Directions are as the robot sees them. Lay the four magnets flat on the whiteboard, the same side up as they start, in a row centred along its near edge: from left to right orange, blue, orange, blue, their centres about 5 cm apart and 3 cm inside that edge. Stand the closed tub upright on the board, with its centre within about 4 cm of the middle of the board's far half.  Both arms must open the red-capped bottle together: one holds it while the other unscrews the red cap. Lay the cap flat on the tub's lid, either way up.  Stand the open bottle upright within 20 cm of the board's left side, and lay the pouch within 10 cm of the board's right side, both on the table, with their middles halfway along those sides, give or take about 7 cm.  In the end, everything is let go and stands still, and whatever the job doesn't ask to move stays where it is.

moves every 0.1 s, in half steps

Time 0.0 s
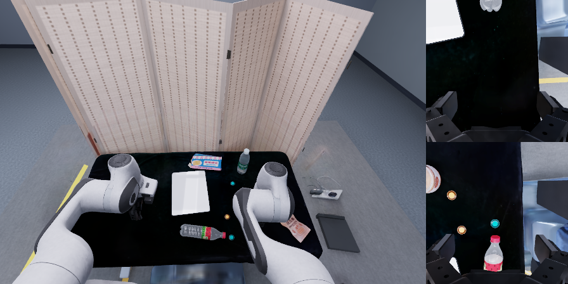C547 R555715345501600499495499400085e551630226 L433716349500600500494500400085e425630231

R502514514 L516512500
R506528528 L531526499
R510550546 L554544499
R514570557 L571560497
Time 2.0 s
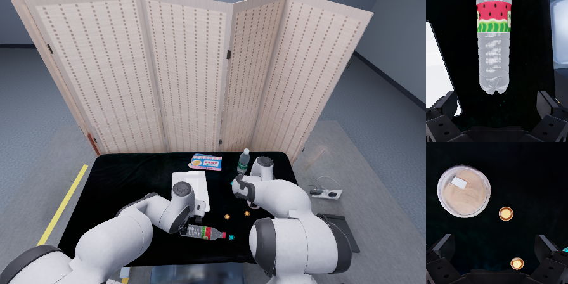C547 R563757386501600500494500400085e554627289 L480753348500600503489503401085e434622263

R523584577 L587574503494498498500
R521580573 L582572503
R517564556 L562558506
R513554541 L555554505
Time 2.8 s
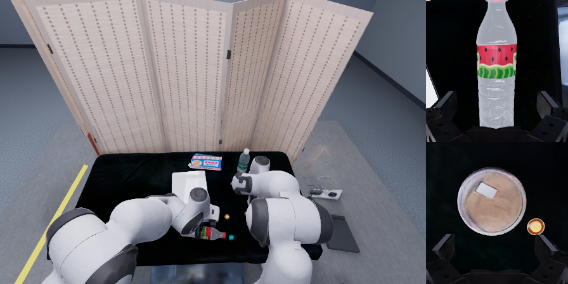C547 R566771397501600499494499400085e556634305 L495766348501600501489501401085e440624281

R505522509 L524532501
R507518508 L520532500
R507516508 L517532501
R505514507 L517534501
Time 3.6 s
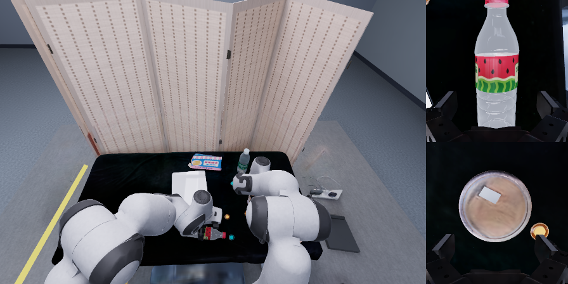C547 R567773398501600499495499400085e556636308 L498770348501600500489501401085e442626288

L509516502
R496498499 L508514503
R496496499 L506514502
R497496498 L506514502
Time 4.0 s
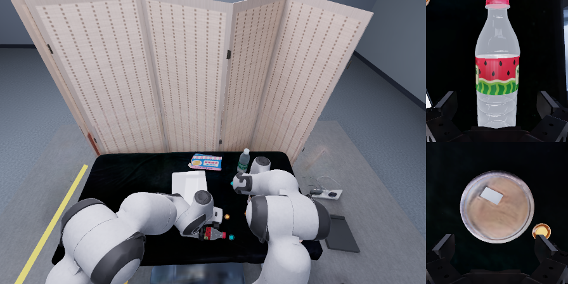C547 R567774398501600499495499400085e556636308 L498771348501600501490501401085e442626289

R497496498 L504512501
R497496498 L502508501
R497496498
R497496498
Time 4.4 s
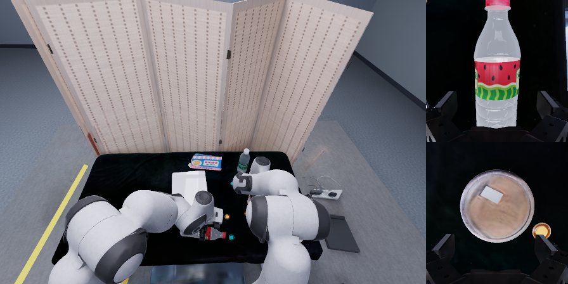C547 R567774398501600499495499400085e556636308 L499773348501600500490500401085e443627291

R498496496 L499496502
R500496497 L499496502
R500496497 L498496499
R500496497 L498496499
R500496497 L498496499
R500496497 L497496500
R501498496 L497496500
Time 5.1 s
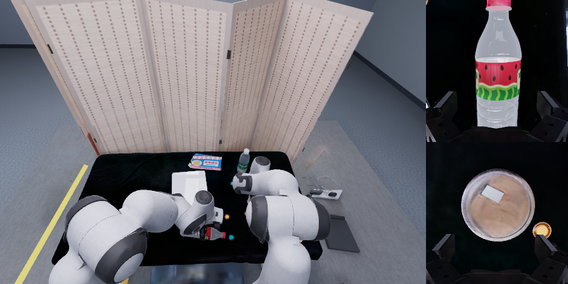C547 R566773399501600499495499400085e556636308 L499773348501600500490500401085e443627291

R499500494 L497496500
R499500494 L497496500
R499500494 L498496499
R499500494 L498496499
L498496499
L497498498
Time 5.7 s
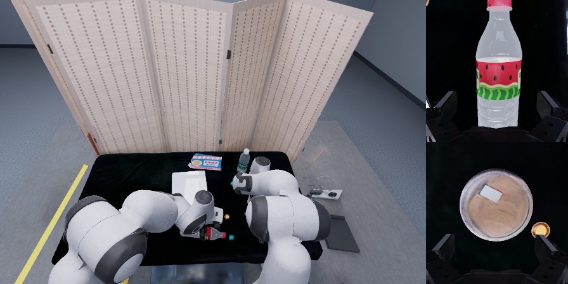C547 R566773398501600499495499400085e556636308 L499772349501600500490500401085e443627291

L497498498
L497500498
L495500496
L495500496
R498520499 L492514497499502502500
R498538499 L488526496500504500500
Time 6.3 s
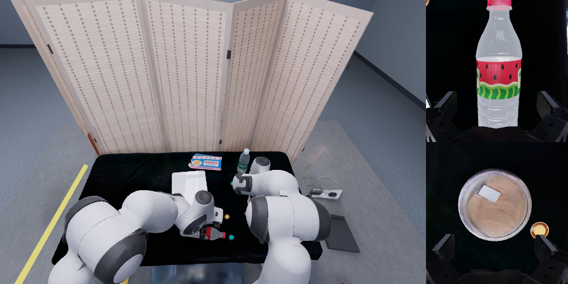C547 R566774397501600498495498400085e556636308 L499773348500600500489500401085e443627291

R500560500 L488538499
R501578506 L493548499
R507580511 L502556501
R513576513 L507562501
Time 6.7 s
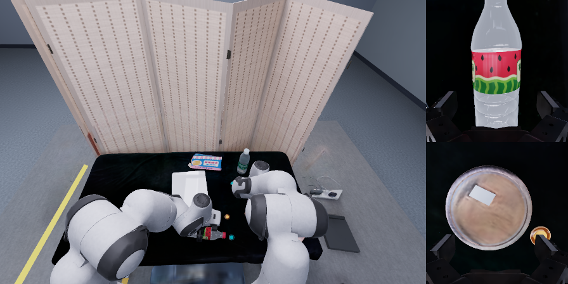C547 R566779396501600498495498400085e556638310 L496776348499600502488501401085e443627292

R519560512 L512564501
R524544514 L513566503
R529530518 L515560504
R531522519 L516554505
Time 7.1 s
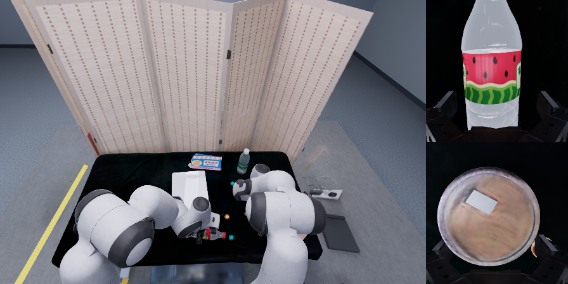C547 R568785395501600498494498400085e557640314 L495783347499600501488501401085e445630299

R524520519 L517542508
R518520519 L517530511
R511520519 L517522511
R508520519 L516516512
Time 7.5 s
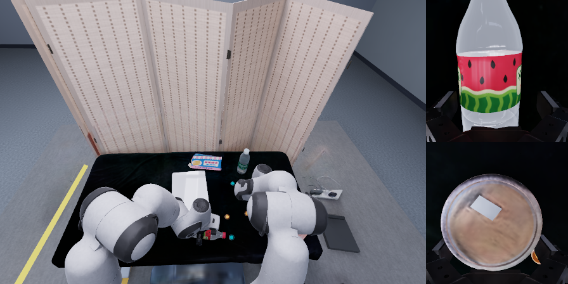C547 R570785395501600498494498400085e558641314 L495786347499600501488501401085e446632301

R507520521 L516516512
R507520521 L514516511
R506518518502500501477 L514516508498500499460
R504514514502500501477 L511514506498500499460
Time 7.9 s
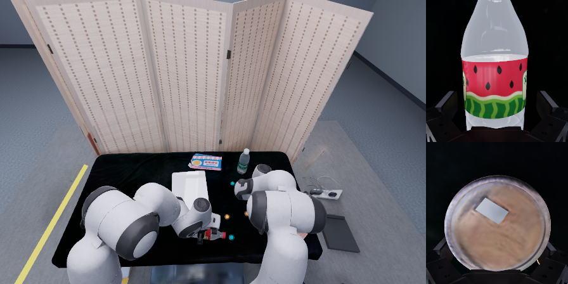C547 R571786397501600498494499400080e559642315 L497787348500600501488501401077e447632303

R504508508502500501479 L508510503498500499460
R500506503500500500485 L503504502500500500470
R500506500500500500486 L500498500500500500482
R500506500500500500486 L497500498500500500483
